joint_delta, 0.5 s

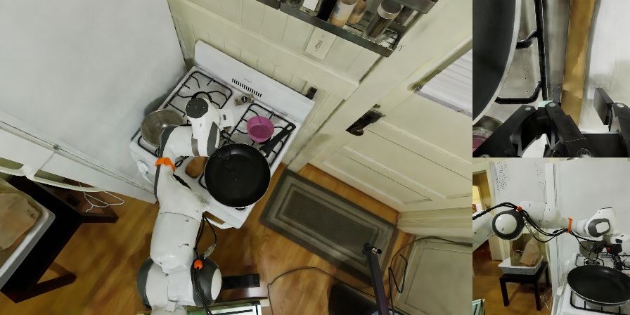R joints 3 53 -19 -56 8 118 30, 815 -143 46, 16 -17 -97, 67 74 -2, 40. Camera 412 -168 976, 29 -3 -96, -10 -100 0

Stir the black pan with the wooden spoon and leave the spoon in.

R506489501458500542500501
